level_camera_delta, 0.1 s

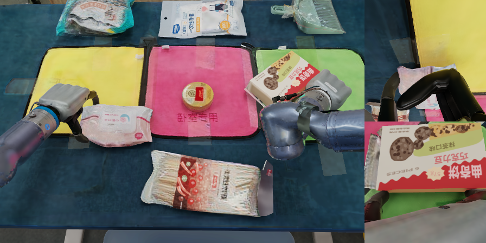R 266 664 466, -30 86 40, 80 0 60, 104, tips 4 67 145, 4 161 145, -14 84 91, -31 83 84, -45 82 69. L -244 663 406, 40 91 -5, 9 1 100, 91, tips 11 73 137, 21 152 144, 32 81 98, 42 80 77, 56 83 63. Camera 695, -3 85 52, 100 3 0

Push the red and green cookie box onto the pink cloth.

R482501516500502501500 L534500510501508500460t500499500
